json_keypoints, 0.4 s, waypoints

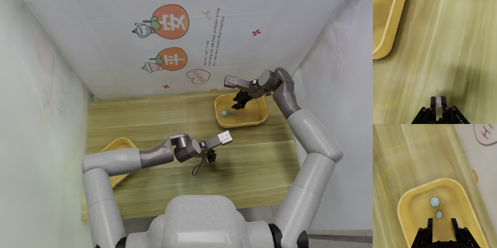R 574 -238 118, 13 39 -91, 95 -32 0, 33. L 355 -114 67, 13 -48 -87, -96 -26 0, 9. Camera 43 16 1201, 38 -2 -92, -8 -100 -2
{"right": {"points": [558.1, -284.4, 227.5, 549.1, -229.2, 118.1, 599.0, -246.0, 118.2]}, "left": {"points": [339.3, -56.3, 171.7, 340.5, -117.5, 67.4, 368.8, -109.7, 67.3]}}

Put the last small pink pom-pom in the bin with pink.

{"right": {"points": [558.3, -284.5, 227.5, 549.1, -229.4, 118.0, 599.3, -246.3, 118.2]}, "left": {"points": [347.7, 95.6, 205.9, 344.8, 42.8, 97.8, 364.7, 44.9, 98.0]}}
